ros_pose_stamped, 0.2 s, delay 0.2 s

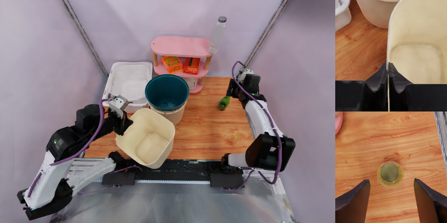R 409 -371 221, 82 -13 -56, -16 -99 0, 59. L 147 191 329, 68 -51 -53, -56 -82 7, 2. Camera -112 11 859, 51 2 -86, 2 -100 -2
right_pose: {position: {x: 0.4085, y: -0.3711, z: 0.2208}, orientation: {x: 0.881, y: -0.070, z: 0.467, w: 0.037}}
right_gripper: {position: 0.0595}
left_pose: {position: {x: 0.1465, y: 0.1908, z: 0.3287}, orientation: {x: 0.841, y: -0.243, z: 0.452, w: 0.172}}
left_gripper: {position: 0.0020}

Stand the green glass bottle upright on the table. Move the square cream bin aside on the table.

right_pose: {position: {x: 0.4083, y: -0.3710, z: 0.2206}, orientation: {x: 0.881, y: -0.071, z: 0.467, w: 0.037}}
right_gripper: {position: 0.0596}
left_pose: {position: {x: 0.0932, y: 0.1152, z: 0.3220}, orientation: {x: 0.734, y: -0.483, z: 0.380, w: 0.289}}
left_gripper: {position: 0.0000}
